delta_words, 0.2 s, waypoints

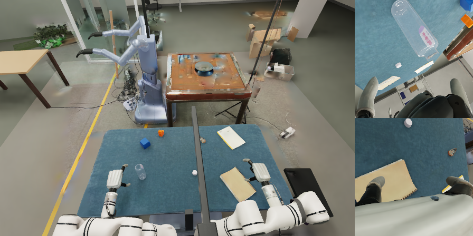R 394 1015 471, -51 75 41, 1 -47 88, 100, tips 3 71 143, -1 162 136, -16 84 83, -30 82 72, -46 85 63. L -337 1026 452, 62 61 49, -20 -48 85, 98, tips 26 66 143, 31 153 143, 36 81 84, 45 81 68, 59 83 57. Camera 1236, -2 74 67, 100 3 0

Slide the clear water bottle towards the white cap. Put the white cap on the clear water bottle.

R left 10 down 6 away 4 tipnear 1 ccw 1 tipright 2 close 7i500499500 L left 2 down 4 away 3 tipnear 1 tipright 2
